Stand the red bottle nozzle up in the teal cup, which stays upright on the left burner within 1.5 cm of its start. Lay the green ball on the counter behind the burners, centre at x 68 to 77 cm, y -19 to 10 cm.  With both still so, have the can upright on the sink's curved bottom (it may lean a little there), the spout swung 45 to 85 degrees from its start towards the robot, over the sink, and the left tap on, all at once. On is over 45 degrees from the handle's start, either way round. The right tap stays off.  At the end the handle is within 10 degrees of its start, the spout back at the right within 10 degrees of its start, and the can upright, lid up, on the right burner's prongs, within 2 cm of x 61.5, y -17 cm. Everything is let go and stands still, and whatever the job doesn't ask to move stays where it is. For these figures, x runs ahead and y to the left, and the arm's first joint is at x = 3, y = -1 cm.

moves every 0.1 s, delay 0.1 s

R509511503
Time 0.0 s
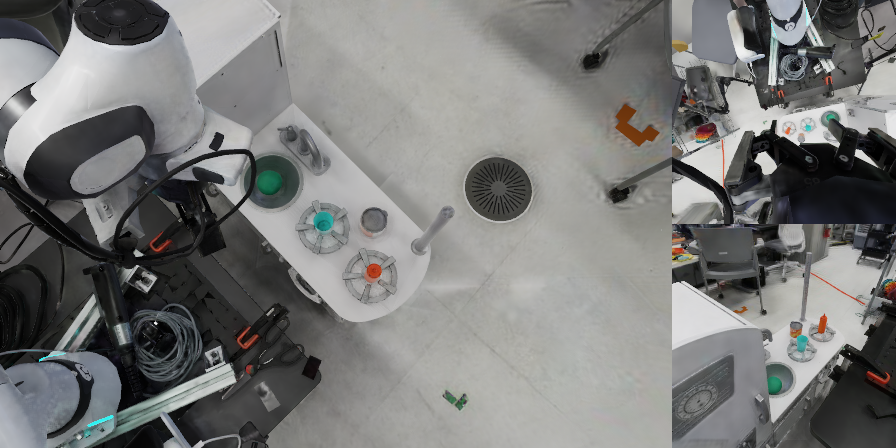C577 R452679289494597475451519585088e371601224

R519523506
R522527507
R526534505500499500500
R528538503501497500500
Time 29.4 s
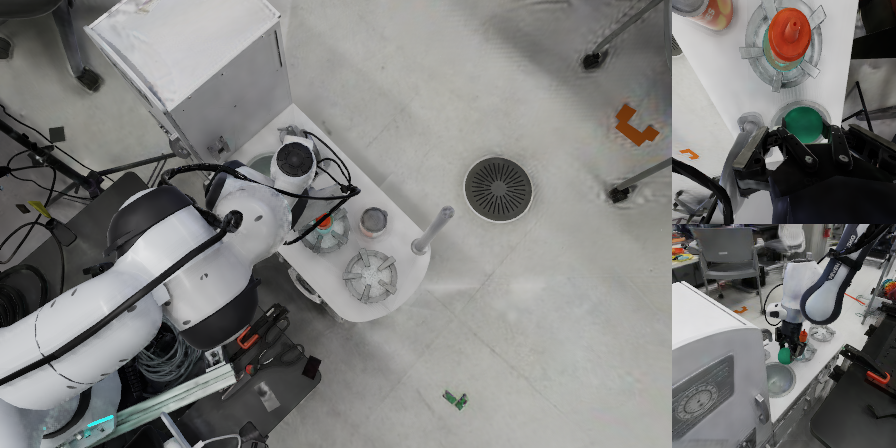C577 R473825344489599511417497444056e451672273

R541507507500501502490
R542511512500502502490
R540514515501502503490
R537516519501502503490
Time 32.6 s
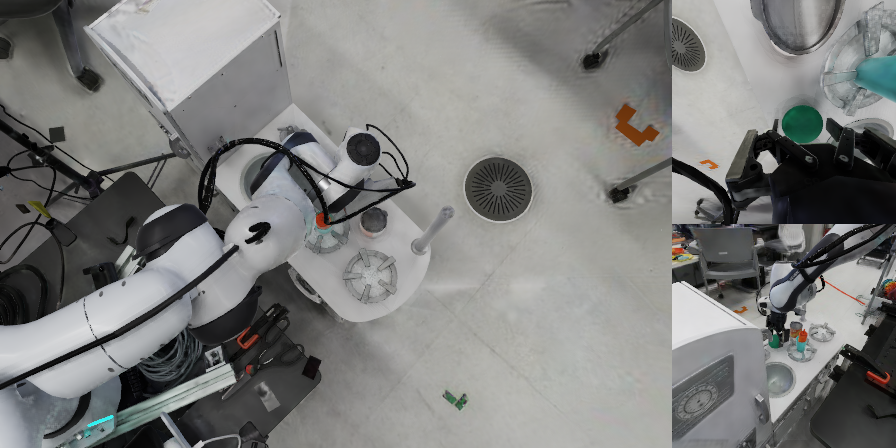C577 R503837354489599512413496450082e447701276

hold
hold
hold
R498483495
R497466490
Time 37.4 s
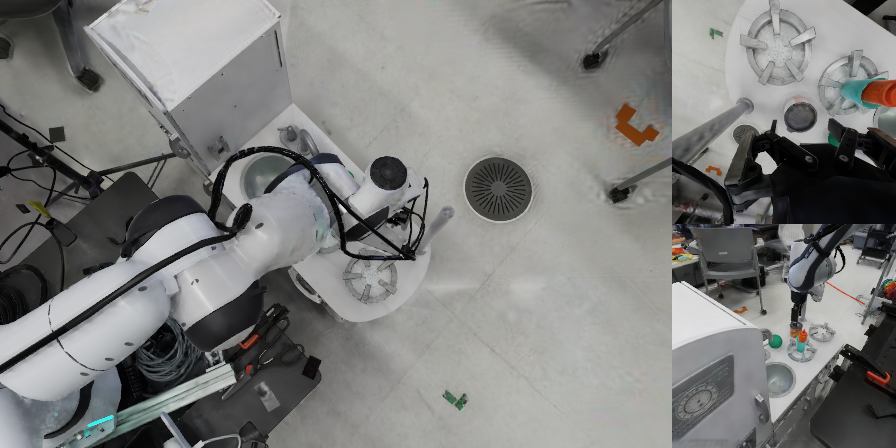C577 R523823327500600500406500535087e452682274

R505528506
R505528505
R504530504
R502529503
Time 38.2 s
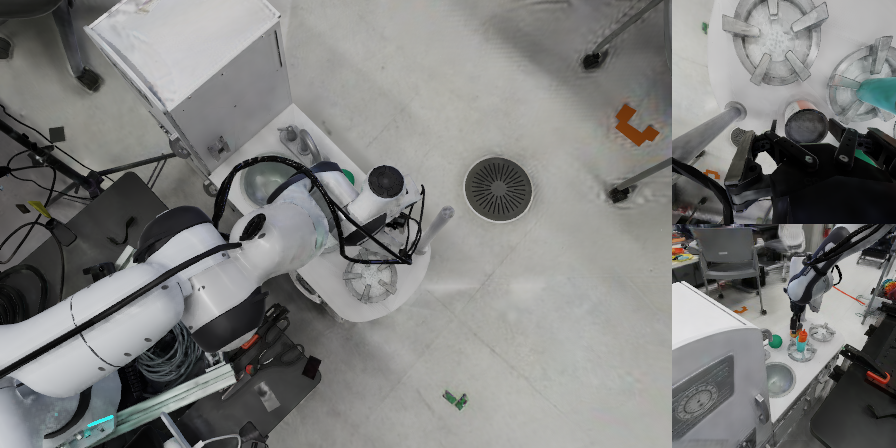C577 R523836327500600501407500536087e451694273

R497498500
R498496500
R498495500499499500460
R497495500499499500460
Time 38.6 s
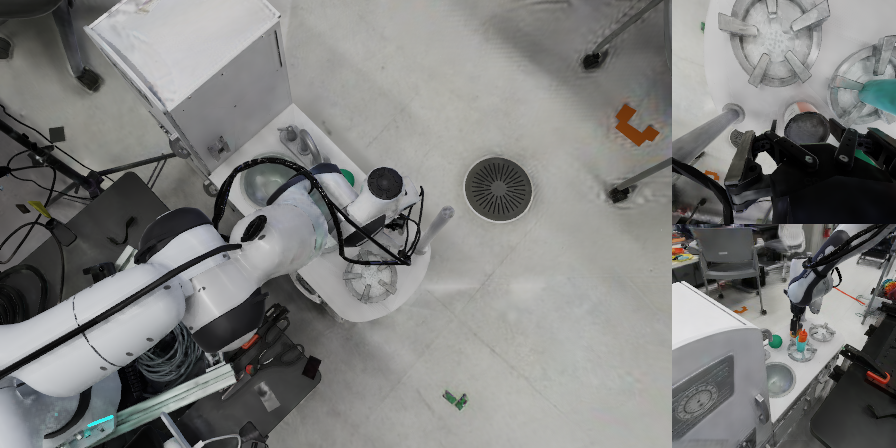C577 R523837327500600501407500536084e450696273

R497495500499499500460
R497495500499499501460
R497494499499499501460
R496494499499499501460
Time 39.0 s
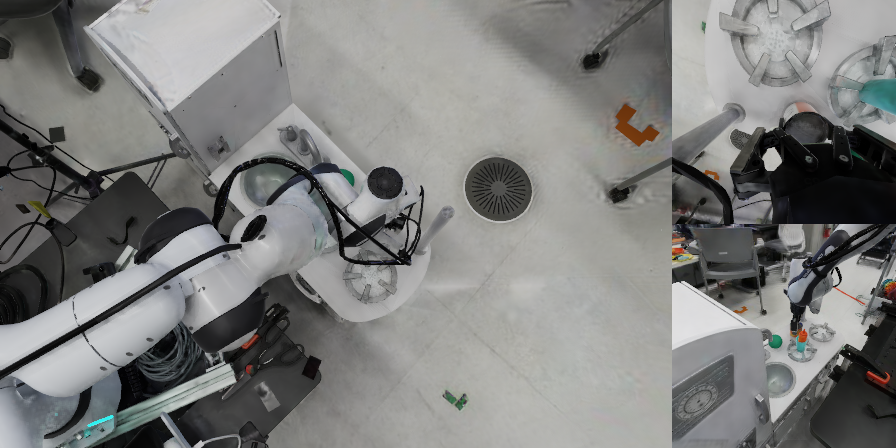C577 R523836327501600501407500535065e451695273

R493484497499499501460
R491474495
R493471495
R495470496
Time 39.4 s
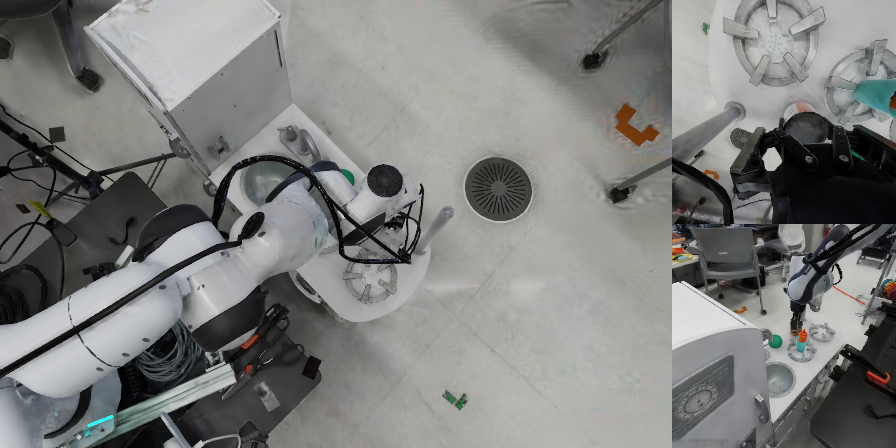C577 R522832327500600500406500535065e451691274

R498479497
R500487499
R500495498
R499499497
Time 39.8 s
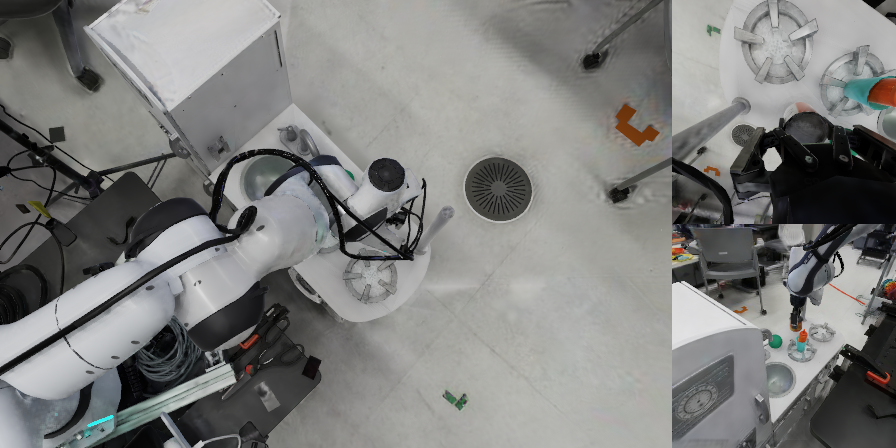C577 R523826328500600501406500535065e451685274

R499501497
R499500497
R500500498
R500500498
R500500498
R500500498
R500500498
R500500498
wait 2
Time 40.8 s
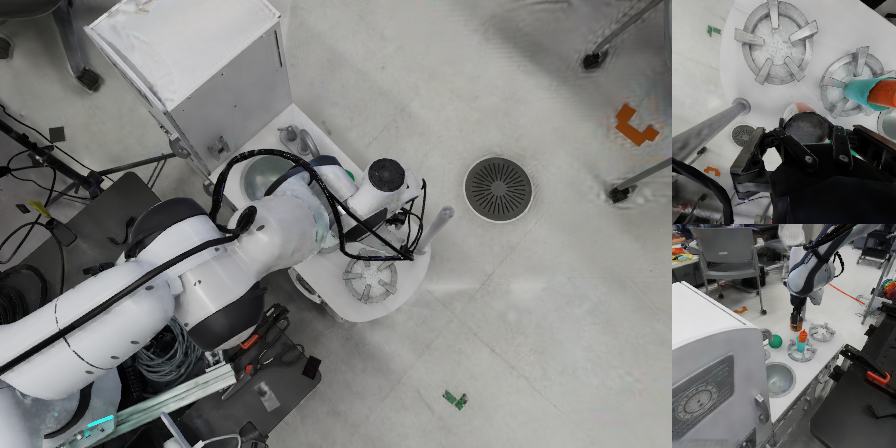C577 R523827327500600500406500535065e451684274

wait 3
R490484508500498500490
R479470516500496500490
R466452522500492500490
R456439524500488500490
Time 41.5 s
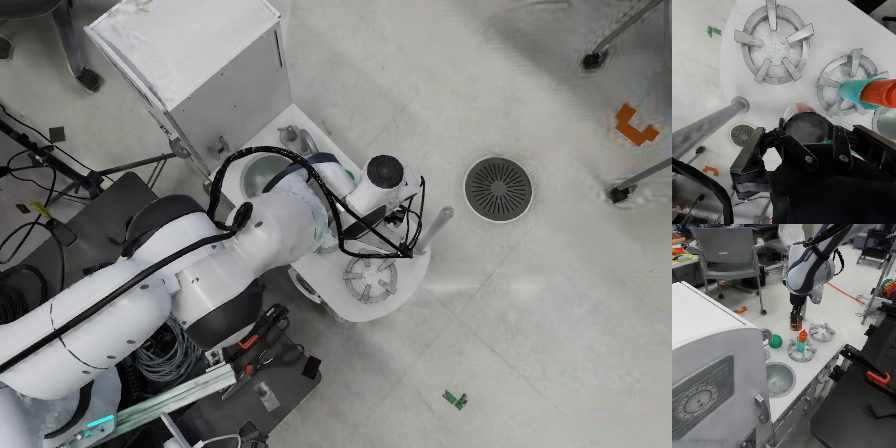C577 R520822330499600500405499532065e450678275

R448435520500486499490
R443435515500485499490
R443448510501486499490
R445460507501487499490
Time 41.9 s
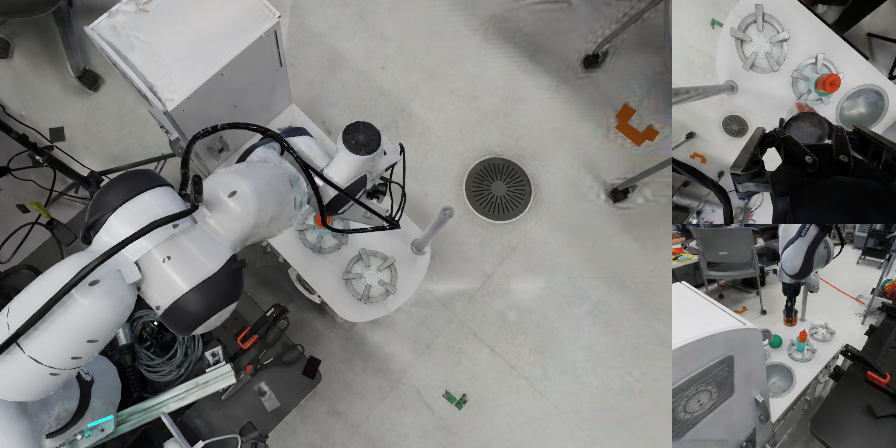C577 R504802338499600499402499518065e445659278

R453472505501488499490
R455485508502488499490
R456494513502488499490
R455499517502488498490
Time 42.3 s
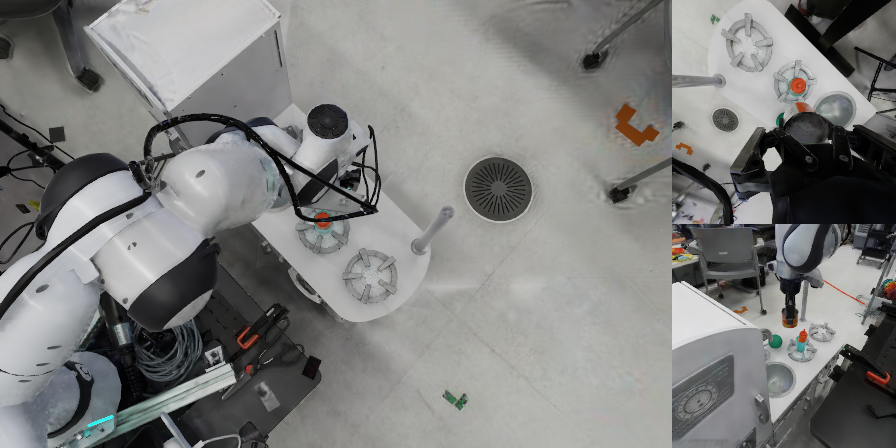C577 R491798339498600498401498510065e440650279

R459510521502488498490
R463518524503488498490
R468525526503489498490
R479524522503492498490
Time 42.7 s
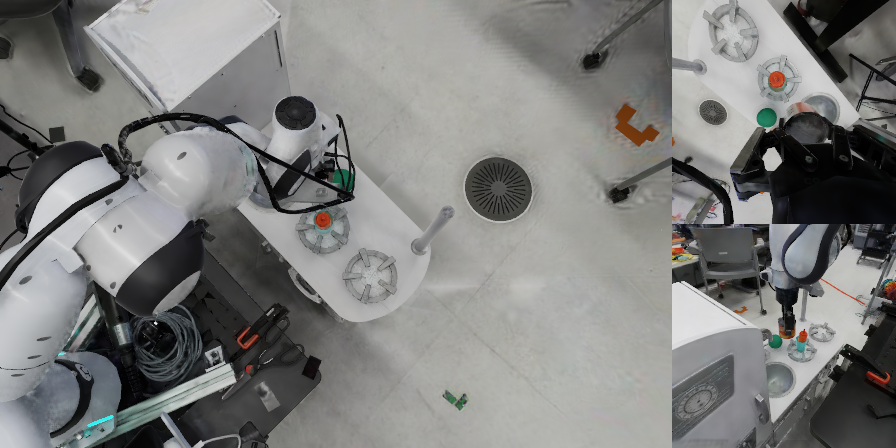C577 R478800344498600497400498499065e436649282

R481531522503492498490
R482537523503491498490
R481542525503490498490
R487537524503492498490
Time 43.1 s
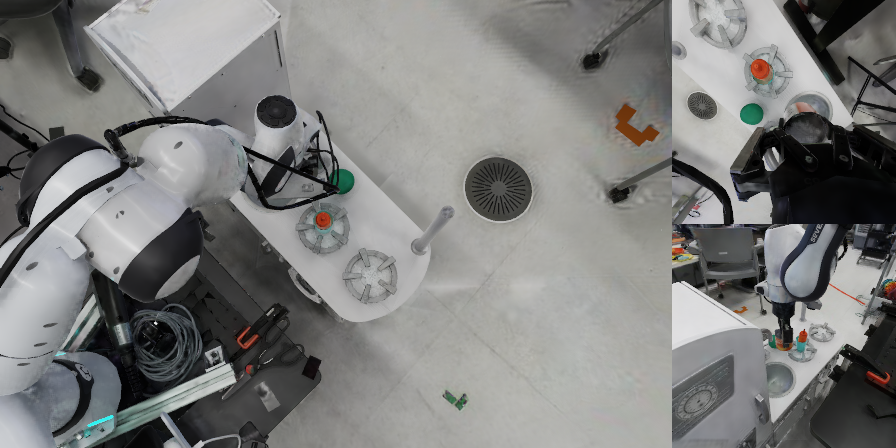C577 R470808347498600497400498491065e435653286

R490541526503492498490
R492544526504491497490
R492549528504490497490
R495543525504491497490
